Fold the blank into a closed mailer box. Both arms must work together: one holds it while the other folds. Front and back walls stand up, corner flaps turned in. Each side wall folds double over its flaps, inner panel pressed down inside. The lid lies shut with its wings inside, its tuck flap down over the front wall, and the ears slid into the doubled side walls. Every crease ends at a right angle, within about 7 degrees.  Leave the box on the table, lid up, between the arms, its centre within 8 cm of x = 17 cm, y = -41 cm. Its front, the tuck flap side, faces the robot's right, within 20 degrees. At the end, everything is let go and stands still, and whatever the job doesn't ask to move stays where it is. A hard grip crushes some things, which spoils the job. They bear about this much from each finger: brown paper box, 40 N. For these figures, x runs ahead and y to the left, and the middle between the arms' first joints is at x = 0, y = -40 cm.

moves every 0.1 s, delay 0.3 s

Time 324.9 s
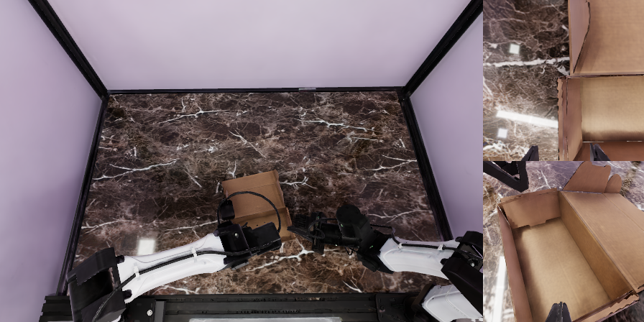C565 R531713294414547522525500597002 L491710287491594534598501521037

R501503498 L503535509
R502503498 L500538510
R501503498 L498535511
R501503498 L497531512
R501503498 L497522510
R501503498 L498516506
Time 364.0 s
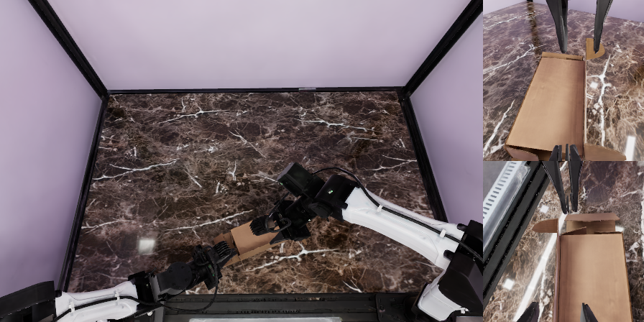C565 R515695285444577468467515593033 L493705276581536546550497414002

L496506504504498499500
L495506503504498499500
L495505503503498499500
L495504504503498499500
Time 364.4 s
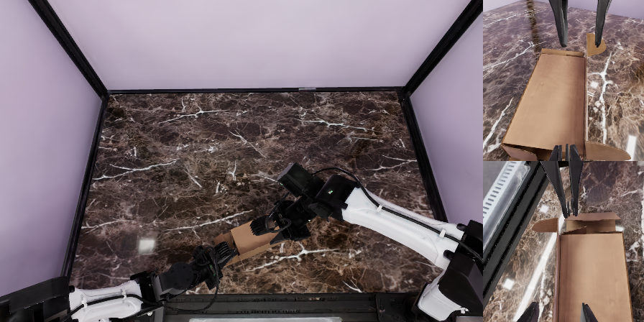C565 R515696285444577468467515593033 L493707277581537546550498414002

L496501504504498499500
L496501504503498500500
L495500503503498500500
L495499503503498500500
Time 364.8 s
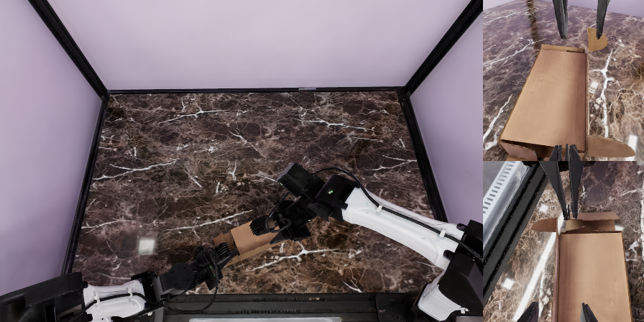C565 R515696285444577468467514593033 L493709277581536546550498414002

L495499503503498500500
L495500503503498500500
L495500503503499500500
L497500502
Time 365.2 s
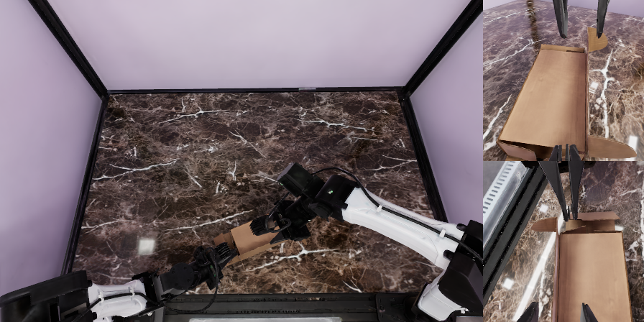C565 R515696285444577468467514593033 L493710277581536546550498414002

L498500502
L499500502
L499501502
L499501501
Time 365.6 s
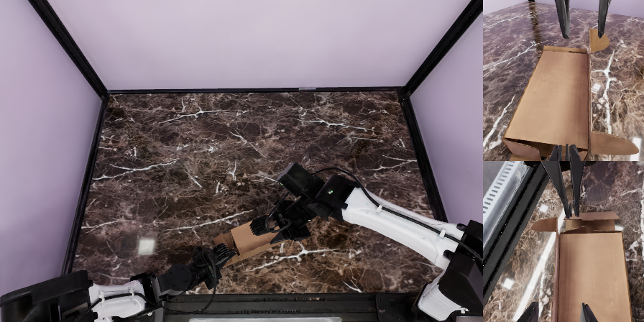C565 R515696285444577468467514593033 L492709277581534548551500414002

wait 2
R501504496501499500500 L501504505498498502500
R502508493503499501500 L504507510497497504500
R502511493 L504510510497497504500
R500510496503499501500 L506511509498498503500
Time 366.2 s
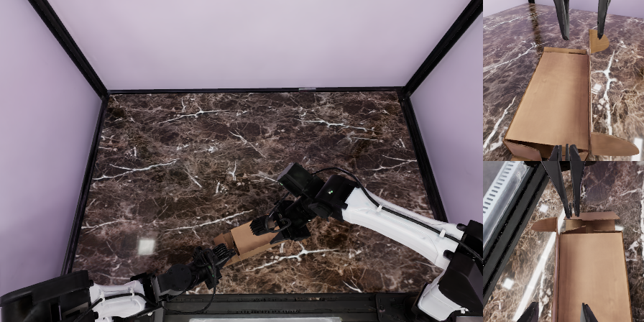C565 R515696285444577468467514593033 L492709277581534548551500414002

R496512501503500502500 L506509505
R496519502502500502500 L507506504
R498526500 L508499505500499497500
R498529499 L509496505501499495500
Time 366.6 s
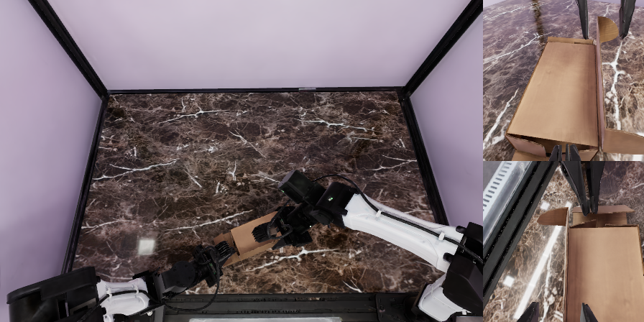C565 R517700282445578469466513593033 L491715278578541548552501415002

R496522500 L509496505501499495500
R495515502 L508496504501499495500
R495510502 L507496504501499496500
R497510502 L507494504501499495500
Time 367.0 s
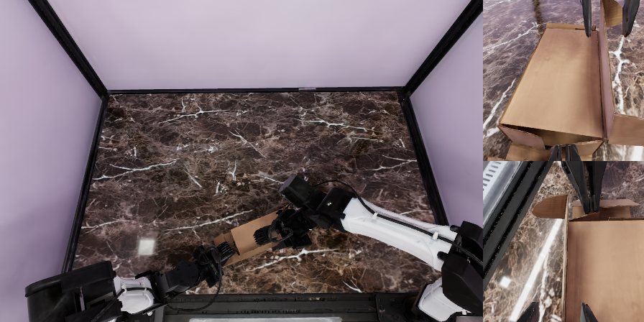C565 R517706282444577469466512593033 L492718279577541548552501415002

R498510501499501499472 L507495504501499496500
R499511500498501498472 L506497503500499496500
R500510500498501498484 L506496503500500497500
R500507500 L506494503500500497500
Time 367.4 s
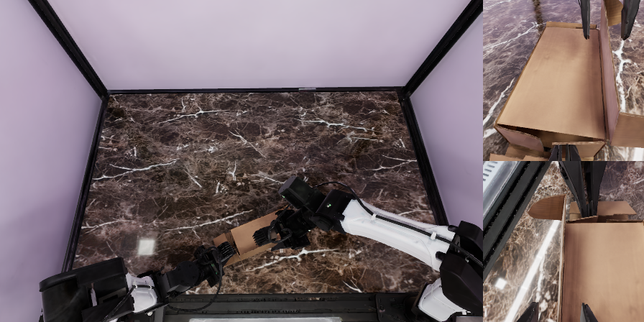C565 R516706282443577471465510593022 L492719279577541549553501415002

R501507500 L505493503500500497500
R501507499 L505493503500500497500
R502506500 L506493502500500497500
R502505500 L506493502500500497500
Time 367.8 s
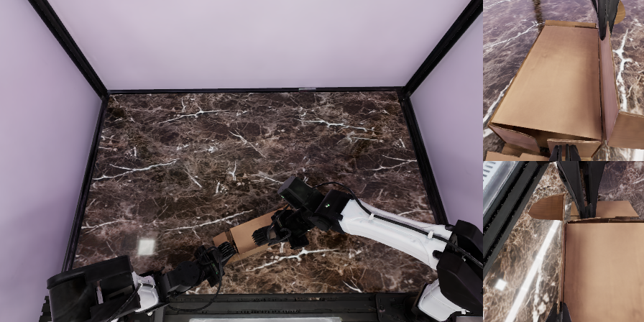C565 R516707282442576470466511593002 L492719279577540549553501415002

R501498500 L506493502500500497500
R500492500 L505494501
R500492499 L503496501
R500492499 L501498500
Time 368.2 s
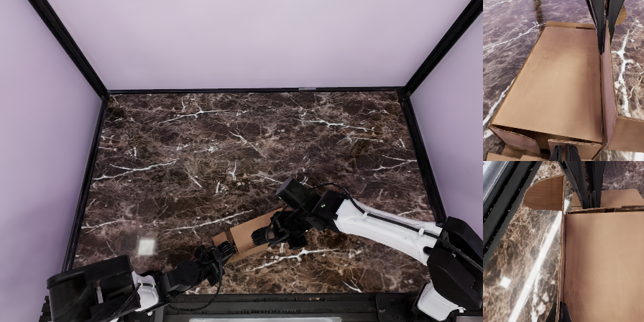C565 R516711282445578469467513593002 L493719280578540549553501415002

R500492499 L501498500
R499492499
R499492499
R500495499
R500498499
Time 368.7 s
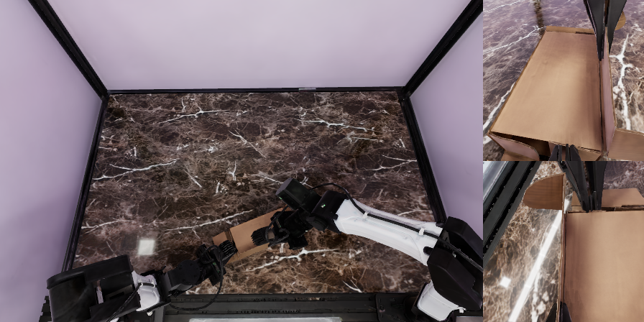C565 R516710282445578470467513593002 L493718280578539549553501415002

hold
hold
hold
hold
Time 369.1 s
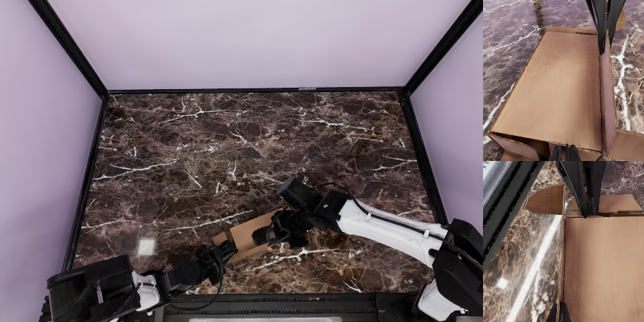C565 R516709282444577470467512594002 L493718280578538549553500415002

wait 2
R500498500497499499500
R500496500494499498500
R499492501490499497500
R496489504488500497500
R496491504486500496500
R499494504484500495500
R500495503483500494500
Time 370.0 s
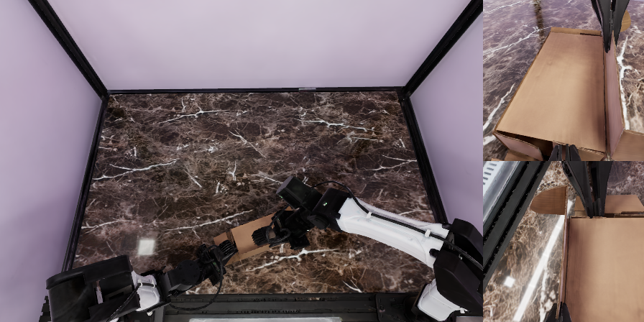C565 R516706281446577466466517593002 L493718280578538549553500415002

R500494502483499494500
R500494501484499495500
R501494501485498496500
R502497500488499498500
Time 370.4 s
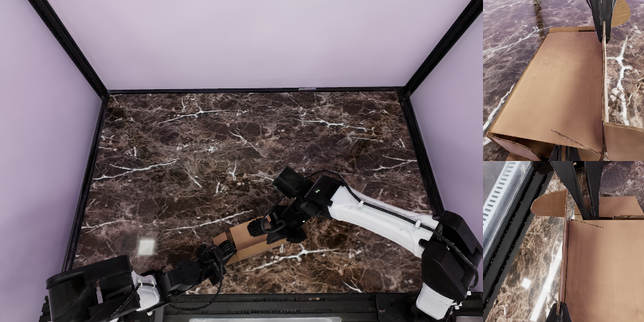C565 R515704283450575457469531590002 L494718280578538549553500415002

R502499500491499499500
R502501499494499500500
R500501500496499501500
R498502502497499501500
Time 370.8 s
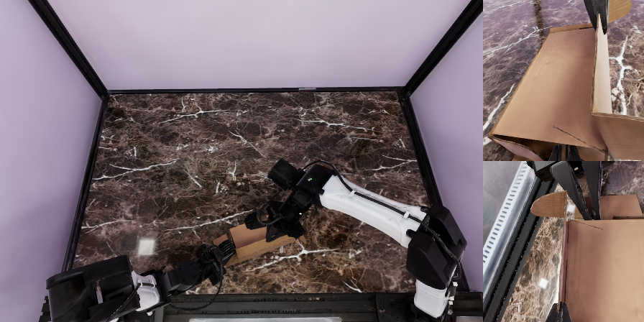C565 R515702284453572450470541586002 L494718280578538549553500415002

R498502503
R498502503
R499501503
R499500502
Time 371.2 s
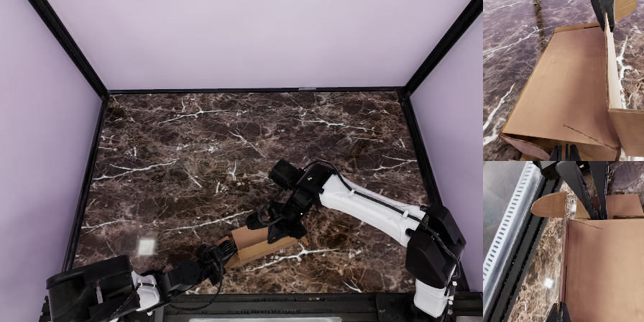C565 R515702283454571447470543585002 L494718280578538549553500415002

hold
hold
hold
hold
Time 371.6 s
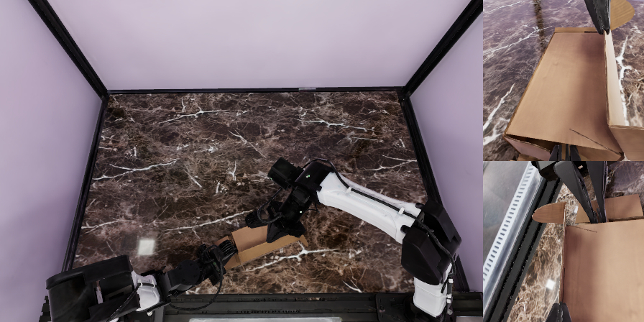C565 R515702284453570446469544584002 L494718280578538549553500415002

hold
L496496497500501500500
L493491494500502500500
L487490490500500501500
L479496486498498505500
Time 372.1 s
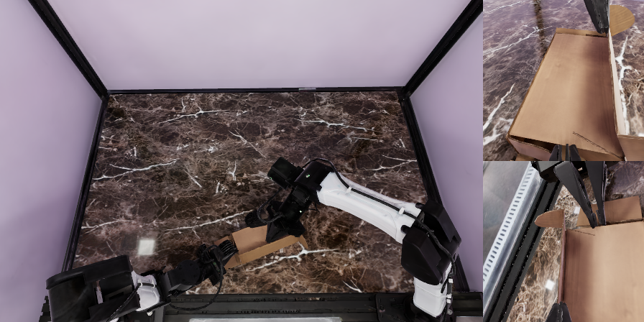C565 R515702284453570446469544584002 L494717280578538549553500415002

L477511484496493510500
L479520483494488512500
L481526484493484513500
L480528489493480514500
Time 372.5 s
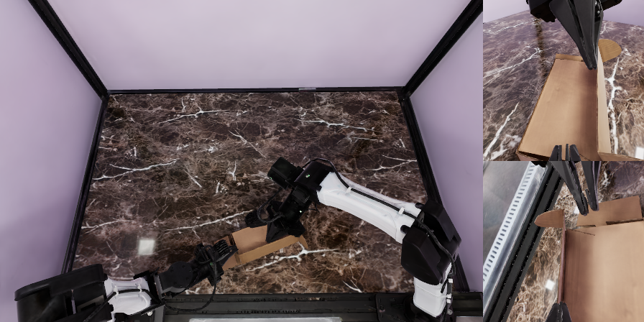C565 R515702284453570446469544584002 L493707278581530550553498415002

L480521494495478512500
L483514497496477510500
L483512497497476509500
L483514497498476510500
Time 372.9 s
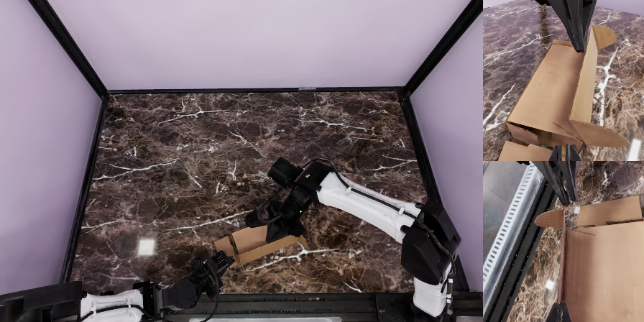C565 R515702284453570446469544584002 L491710271574539556561497421002

L483516497499476510500
L483517499499476510500
L483521499500477511500
L482521500501478511500
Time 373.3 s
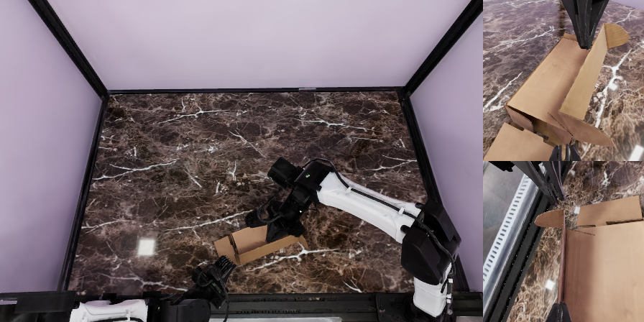C565 R515702284453570446469544584002 L493709268563542565573494432002

L482520499502479510500
L482518499502480510500
L482515499503481510500
L482514500504482510500
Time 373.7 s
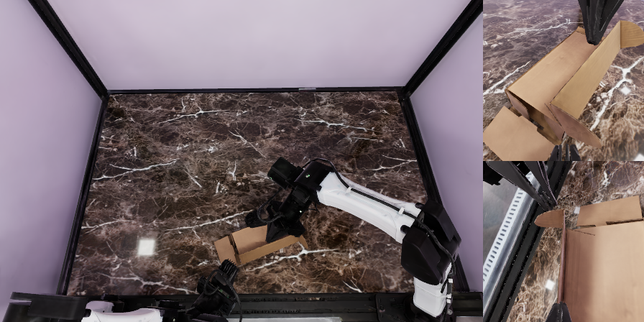C565 R515702284453570446469544584002 L494711266551546573584492446002

L480513500505484510500
L479513500505485511500
L480511501506485511500
L481509502506486511500
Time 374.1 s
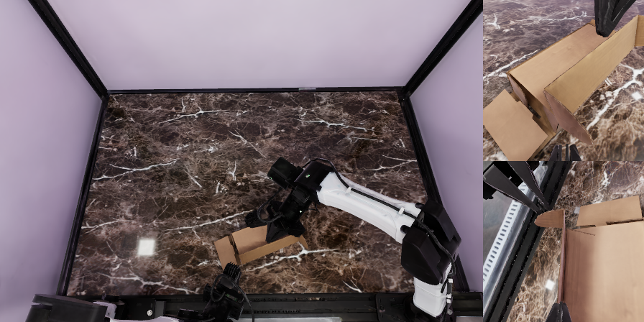C565 R515702284453570446469544584002 L496713264539550577591491460002

L488520507507484511500
L492530512507482511500
L492530514508485511500
L487523516508490510500
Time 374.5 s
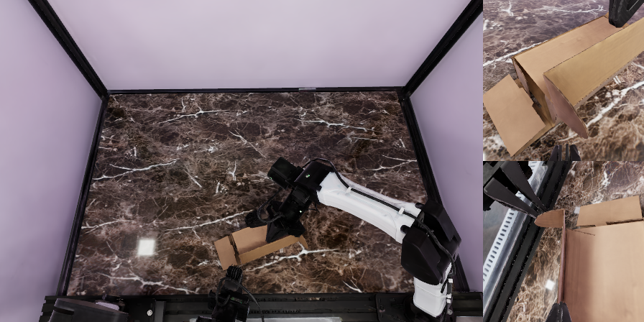C565 R515702284453570446469544584002 L497716262529553580596490472002

L482510516508495509500
L484505515508497508500
L485504511508499509500
L485504510508499509500
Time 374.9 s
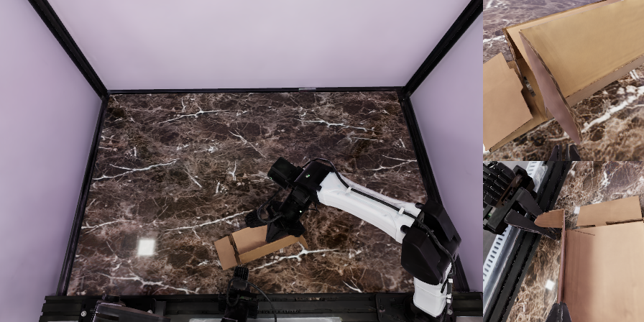C565 R515702284453570446469544584002 L499724264518554582598492483002

L484504508508500510500
L484504508508500510500
L484504508508500510500
L484504508508500510500
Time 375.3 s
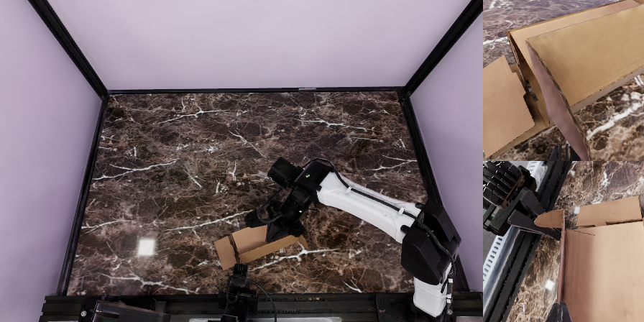C565 R515702284453570446469544584002 L500724265518554582598492484002

L485504507508500510500
L486503506506500508500
L489501504504500507500
L492500502502500505500
